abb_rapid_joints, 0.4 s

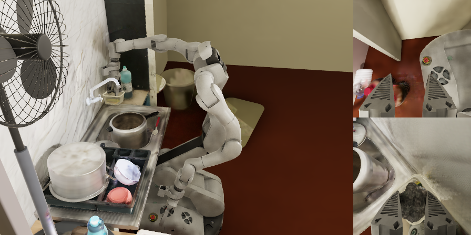R joints 17 -54 -92 -59 28 -47 70, 471 -403 87, 12 21 -97, 70 -71 -6, 90. L joints 110 12 0 -102 0 41 0, 74 326 -334, 37 10 -92, -14 -98 -17, 119. Base. Camera -36 1522 1206, 2 -83 -56, -100 -2 0
T_ROB_R: MoveAbsJ [16.7,-53.8,-92.5,-58.8,27.6,-47.1,69.9], vmax, fine, tool0;
T_ROB_R: g_MoveTo 90.0;
T_ROB_L: MoveAbsJ [110.0,12.5,0.2,-101.8,0.2,40.6,-0.1], vmax, fine, tool0;
T_ROB_L: g_MoveTo 118.7;
Set_base [0.0,0.0,0.0];

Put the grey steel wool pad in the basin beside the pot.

T_ROB_R: MoveAbsJ [25.0,-58.9,-96.1,-71.4,28.4,-55.9,71.9], vmax, fine, tool0;
T_ROB_R: g_MoveTo 85.2;
